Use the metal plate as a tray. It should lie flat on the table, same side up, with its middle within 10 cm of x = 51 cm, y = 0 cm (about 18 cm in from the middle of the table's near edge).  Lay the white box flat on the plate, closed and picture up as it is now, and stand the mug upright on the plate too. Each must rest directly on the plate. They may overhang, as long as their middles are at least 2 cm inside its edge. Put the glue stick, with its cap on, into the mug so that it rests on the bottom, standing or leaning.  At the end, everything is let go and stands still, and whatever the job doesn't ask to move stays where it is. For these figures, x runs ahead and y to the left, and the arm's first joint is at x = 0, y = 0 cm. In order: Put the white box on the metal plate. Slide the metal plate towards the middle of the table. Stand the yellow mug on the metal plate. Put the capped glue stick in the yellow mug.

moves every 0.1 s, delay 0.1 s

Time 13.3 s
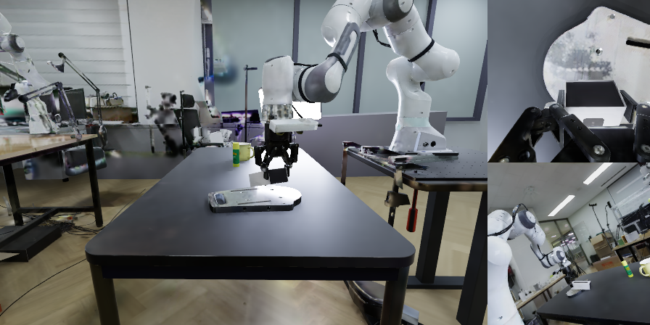C513 R523558445502600499407501462065e608425491

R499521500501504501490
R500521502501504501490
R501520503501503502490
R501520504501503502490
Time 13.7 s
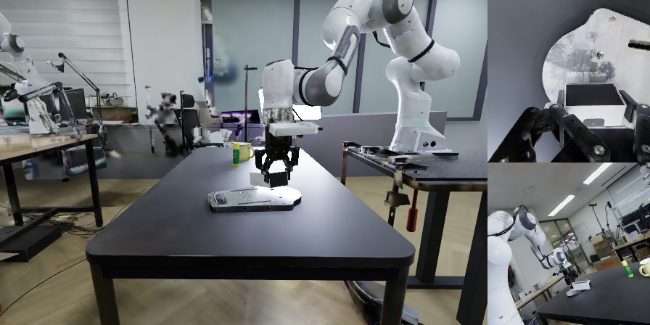C513 R523560444502600499407501463065e608426490

R501518504501503502490
R501515504501503502490
R501513504501503502490
R500512504501503502490
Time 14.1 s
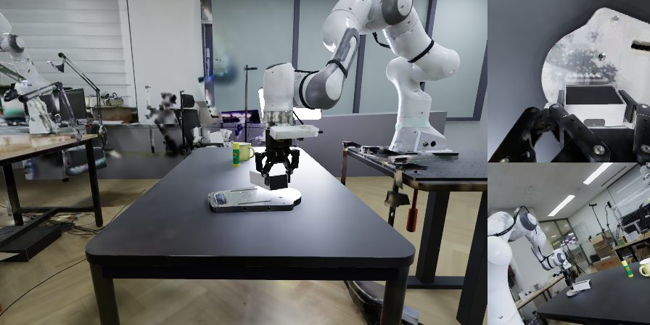C513 R523562444502600499407501463065e607427490

R500511504502503502490
R500511505502503502490
R501509504501503501490
R501507504
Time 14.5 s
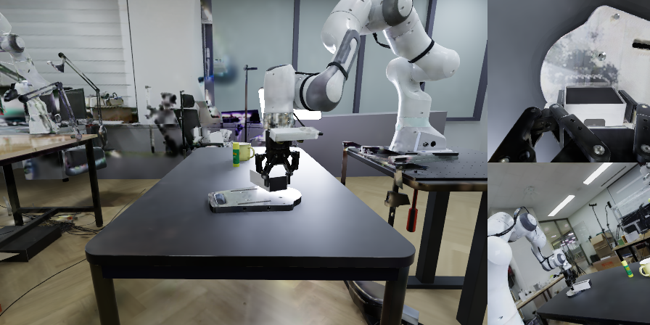C513 R523564444501600499406500465065e607428489

R501504504
R501502504
R501502504
R501502504
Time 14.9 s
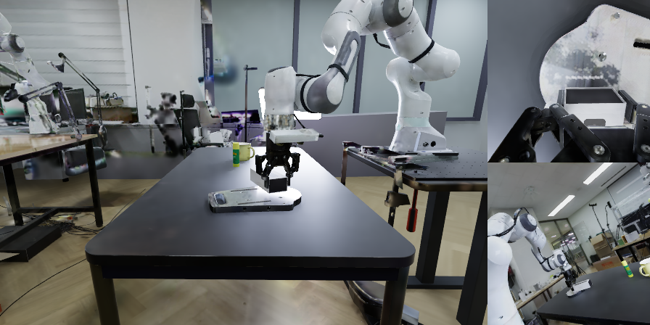C513 R523564444500600499406500466065e607428489

R501502503
R501502503
R501502503
R501502503
R501502503
R501502503
R501502503
R503502497
R505501491
R507500482
R510500473
R510500473
R512500468
R510500468
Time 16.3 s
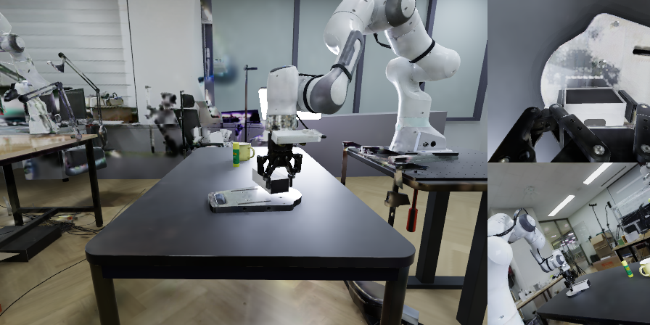C513 R525564441500600500406500467065e608428487

R508500471
R507500473
R505500475
R505500476
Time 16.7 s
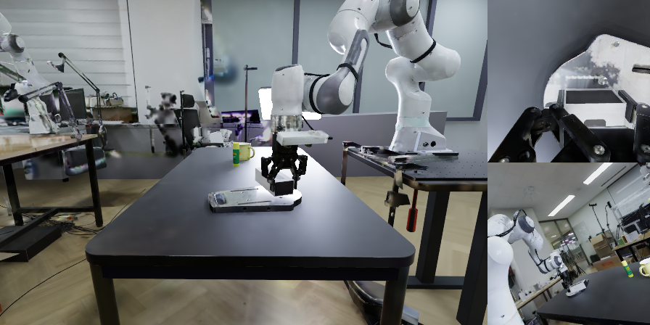C513 R527564436499600500406499467065e609429485

R504500478
R504500478
R505500478
R505500477
